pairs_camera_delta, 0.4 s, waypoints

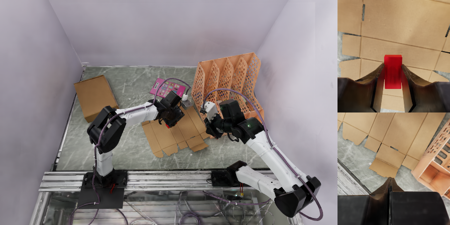R 182 86 859, -52 5 85, 63 -65 42, 0. L 23 51 997, 42 19 89, 55 72 -42, 28. Camera 943, 4 -52 -85

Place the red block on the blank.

R: position x=+0 y=+0 z=+0 rotation rx=+0.0 ry=+0.0 rz=+0.0 | L: position x=+55 y=-17 z=+3 rotation rx=-0.5 ry=+5.8 rz=+8.2 grip=-28
